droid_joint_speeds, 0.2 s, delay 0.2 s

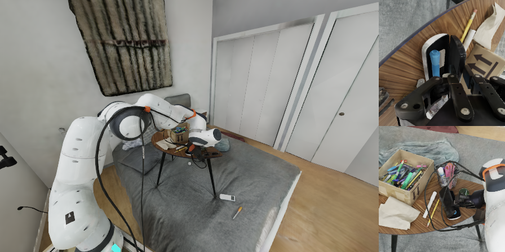R joints -21 27 -6 -105 61 118 -53, 659 -136 71, 41 64 -65, -2 72 69, 18. Camera -80 -462 614, 83 38 -41, 41 -91 -1

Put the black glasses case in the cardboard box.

[0.27, -0.14, -0.04, -0.19, -0.36, 0.61, 0.10, 0.32]
